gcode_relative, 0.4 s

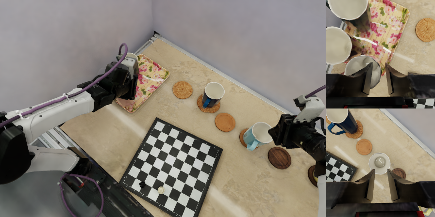R 519 -185 191, 53 48 -70, 67 -74 0, 34. L 357 354 106, 66 24 -71, 37 -93 3, 34. Camera 142 -1 762, 32 27 -91, 62 -78 -1

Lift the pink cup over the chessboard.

T1 G91 G1 X0.0 Y0.0 Z0.0 A0.0 B0.0 C0.0 S34.8
T2 G91 G1 X2.1 Y0.6 Z15.7 A0.2 B-0.7 C-0.4 S0.0
